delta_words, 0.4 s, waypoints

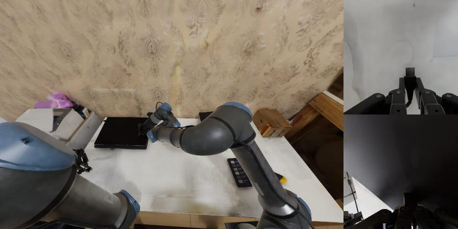R -268 693 500, -71 66 -24, 69 72 -4, 1. L -539 696 257, 25 97 -2, -3 -1 -100, 16. Camera 753, -3 70 72, 100 4 0

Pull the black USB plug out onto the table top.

R right 0 tipaway 0 open 1 L right 152 down 1 near 8 tipright 10 close 16
